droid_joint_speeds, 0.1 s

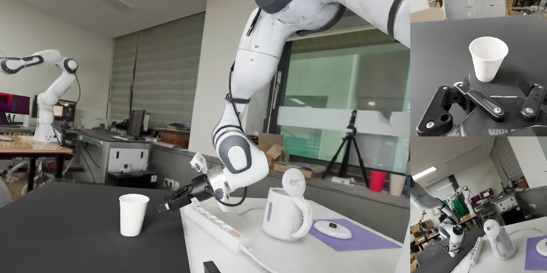R joints 15 45 -3 -118 114 126 17, 550 272 106, 29 82 -49, 94 -33 0, 88. Camera -153 379 357, 95 -30 -4, -29 -95 13

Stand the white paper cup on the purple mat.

[0.10, 0.11, 0.01, 0.12, 0.10, 0.04, 0.00, 0.00]
